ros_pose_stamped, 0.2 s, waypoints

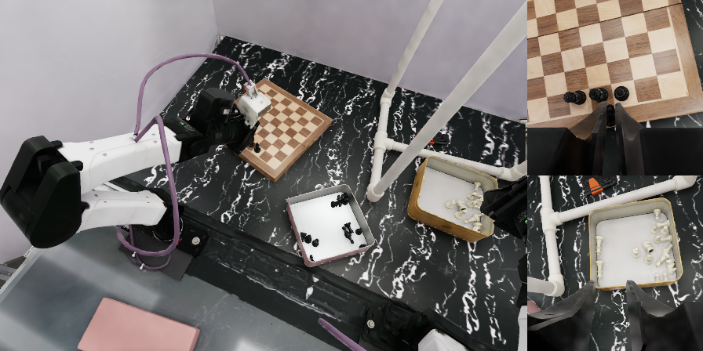R 269 -321 236, 90 -1 -43, -8 -98 -16, 30. L 291 213 99, 76 -32 -57, -45 -88 -11, 8. Camera -120 -10 712, 45 20 -87, 42 -91 1
right_pose: {position: {x: 0.2687, y: -0.3210, z: 0.2363}, orientation: {x: -0.841, y: 0.079, z: -0.534, w: 0.046}}
right_gripper: {position: 0.0297}
left_pose: {position: {x: 0.2905, y: 0.2125, z: 0.0989}, orientation: {x: 0.854, y: -0.234, z: 0.462, w: 0.059}}
left_gripper: {position: 0.0076}

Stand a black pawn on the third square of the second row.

right_pose: {position: {x: 0.2686, y: -0.3204, z: 0.2363}, orientation: {x: -0.840, y: 0.081, z: -0.534, w: 0.045}}
right_gripper: {position: 0.0293}
left_pose: {position: {x: 0.3318, y: 0.2425, z: 0.1289}, orientation: {x: 0.761, y: -0.197, z: 0.607, w: 0.115}}
left_gripper: {position: 0.0014}
